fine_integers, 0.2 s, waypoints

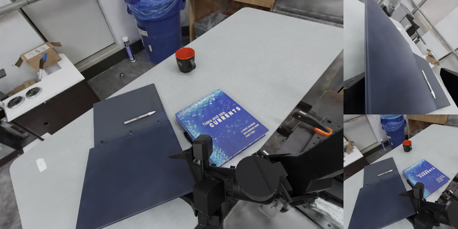R 335 258 119, 89 37 -25, 44 -59 68, 83. Camera 228 323 516, 45 -40 -80, -79 -60 -14
33538,25835,11896,19254,12828,17580,8252

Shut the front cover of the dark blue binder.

34226,24827,14844,20349,11118,19127,8240
